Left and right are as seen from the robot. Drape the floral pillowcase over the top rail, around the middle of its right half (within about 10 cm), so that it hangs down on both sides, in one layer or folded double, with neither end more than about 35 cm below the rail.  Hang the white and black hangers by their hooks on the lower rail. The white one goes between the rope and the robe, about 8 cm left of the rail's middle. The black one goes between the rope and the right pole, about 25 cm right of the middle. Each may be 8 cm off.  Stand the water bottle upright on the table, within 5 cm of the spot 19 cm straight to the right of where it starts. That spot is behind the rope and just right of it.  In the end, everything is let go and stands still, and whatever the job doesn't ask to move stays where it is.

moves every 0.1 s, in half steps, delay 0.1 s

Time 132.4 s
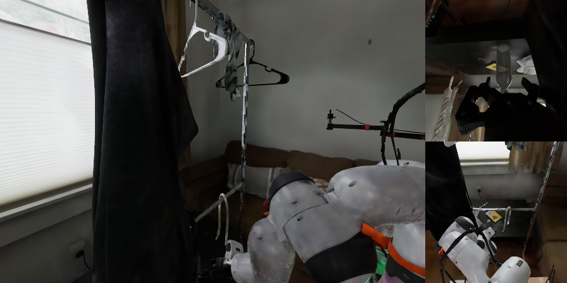C511 R492673408441560553433500425084e551557330

hold
hold
hold
hold
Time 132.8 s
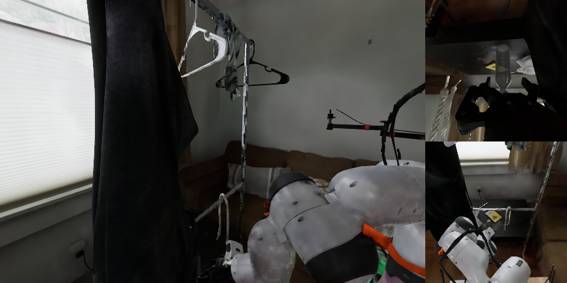C511 R492673408441560553433500425084e551557329

hold
hold
hold
hold
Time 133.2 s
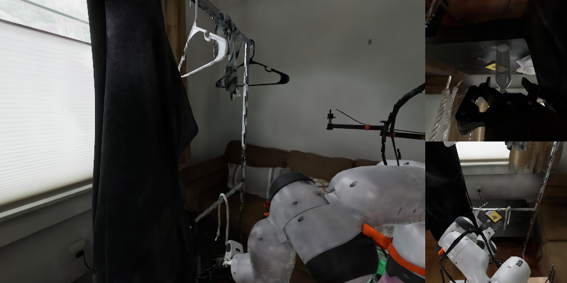C511 R492673408441560553433500425084e551557329

hold
hold
hold
hold
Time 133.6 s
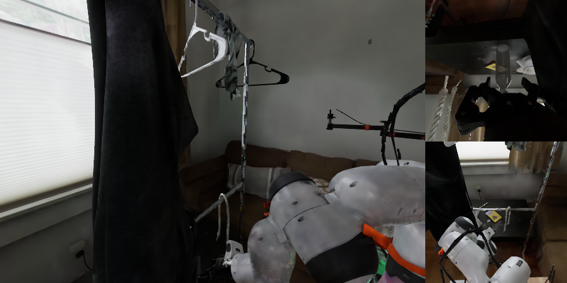C511 R492673408441560553433500425084e551557329

hold
hold
hold
hold
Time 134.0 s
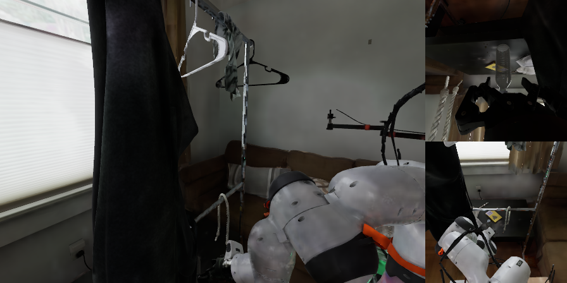C511 R492673408441560553433500425084e551557329

hold
hold
hold
hold
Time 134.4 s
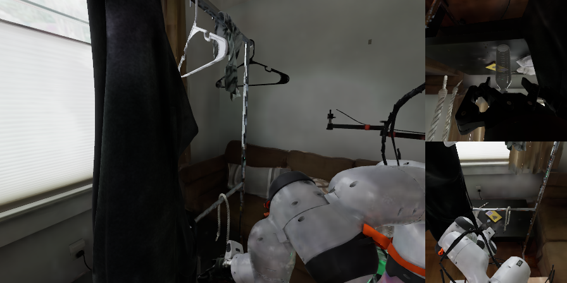C511 R492673408441560553433500425084e551557329

hold
hold
hold
hold
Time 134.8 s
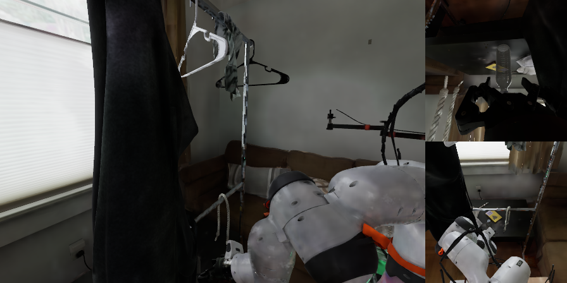C511 R492673408441560553433500426084e551557330

hold
hold
hold
hold
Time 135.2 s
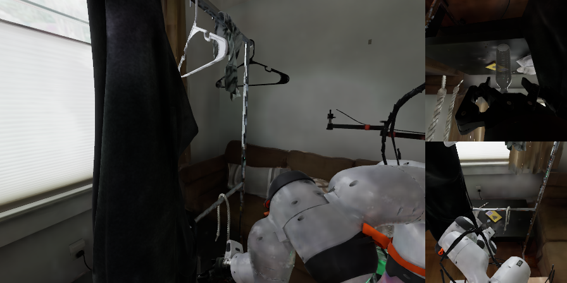C511 R492673408441560553433500426084e551557330

hold
hold
hold
hold
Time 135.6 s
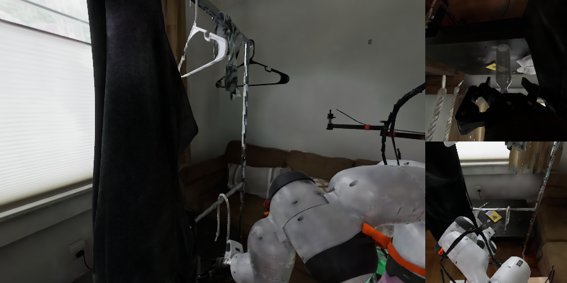C511 R492673408441561553433500426084e551557330

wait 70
R484510513
R464520526
R444532542
R428544557
R427548559
R431552557
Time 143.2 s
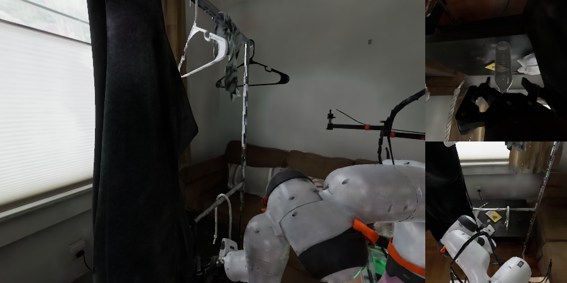C511 R486675412442561553432500426084e550558334

R442550545
R449548535
R464542521e511554527
R475534512e509544518
